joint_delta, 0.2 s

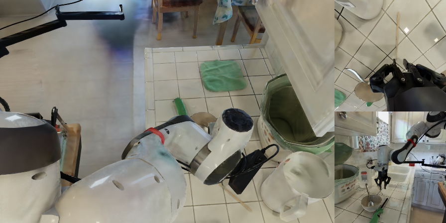R joints -47 57 50 -110 -61 134 -92, 599 18 54, 0 0 -100, -76 -65 0, 34. Camera 416 -238 834, 6 56 -83, 99 -11 0

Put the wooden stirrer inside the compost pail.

R501504502504503496499501
